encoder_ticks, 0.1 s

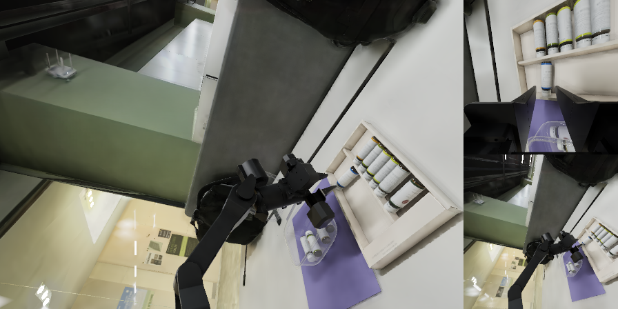R joints -2 152 127 -41 12 91, 592 -61 66, 38 -23 -90, -91 6 -40, 32. Camera 195 -382 390, 78 61 -13, 5 -28 -96
2020,3775,3489,1577,2189,3089,32

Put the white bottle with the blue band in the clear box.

2016,3811,3534,1568,2185,3085,33
